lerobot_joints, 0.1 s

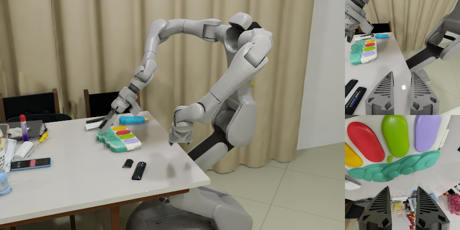R joints 13 -47 -129 -110 -50 -13 45, 659 -155 87, 68 5 -73, 8 99 15, 94. L joints -21 60 152 -87 -54 -34 -57, 366 152 93, -24 -73 -64, -95 30 2, 65. Camera 969 1680 827, -33 -88 -34, -94 35 0
{"right_j1.pos": 12.7, "right_j2.pos": -46.8, "right_j3.pos": -129.4, "right_j4.pos": -110.4, "right_j5.pos": -50.2, "right_j6.pos": -13.1, "right_j7.pos": 44.6, "right_grip.pos": 78, "left_j1.pos": -21.1, "left_j2.pos": 60.0, "left_j3.pos": 152.1, "left_j4.pos": -86.8, "left_j5.pos": -53.9, "left_j6.pos": -34.3, "left_j7.pos": -56.8, "left_grip.pos": 54}

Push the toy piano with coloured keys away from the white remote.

{"right_j1.pos": 13.7, "right_j2.pos": -49.5, "right_j3.pos": -129.8, "right_j4.pos": -108.0, "right_j5.pos": -54.8, "right_j6.pos": -5.8, "right_j7.pos": 40.9, "right_grip.pos": 80, "left_j1.pos": -21.2, "left_j2.pos": 59.5, "left_j3.pos": 152.5, "left_j4.pos": -87.4, "left_j5.pos": -57.8, "left_j6.pos": -30.3, "left_j7.pos": -58.5, "left_grip.pos": 55}
